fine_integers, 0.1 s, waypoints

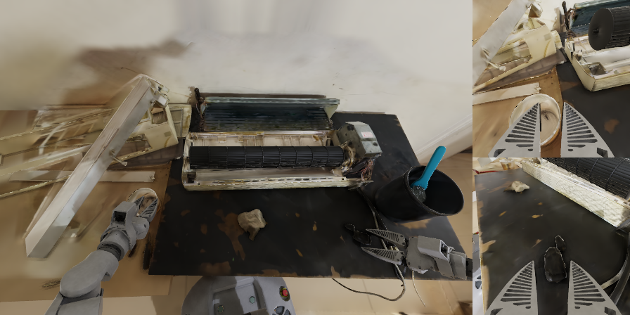R 288 -525 25, 48 51 -71, 71 -70 -1, 63. L 597 250 77, 73 -18 -66, -34 -93 -12, 41. Base. Camera 325 8 798, 47 -14 -87, -23 -97 4
28768,-52494,2467,-24516,-10229,-9961,6286,59684,25028,7702,27793,-5663,12721,4087,0,0,0

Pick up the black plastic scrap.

29234,-52280,2318,-24569,-10164,-10028,6347,59651,25107,7655,27825,-5650,12726,4235,-3,0,-2
